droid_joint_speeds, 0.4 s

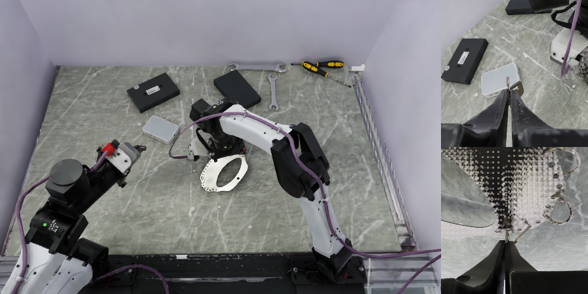R joints 42 127 103 -68 14 -58, 342 -85 55, 14 -20 -97, 98 20 9, 1. L joints -20 26 32 -13 15 22, 229 184 259, 81 -58 -12, -58 -74 -35, 3. Camera -177 10 952, 51 -3 -86, -1 -100 3

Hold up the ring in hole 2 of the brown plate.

[-0.01, -0.30, 0.01, -0.03, -0.19, 0.16, 1.00, 0.00, 0.00, 0.00, 0.00, 0.00, 0.00, 1.00]
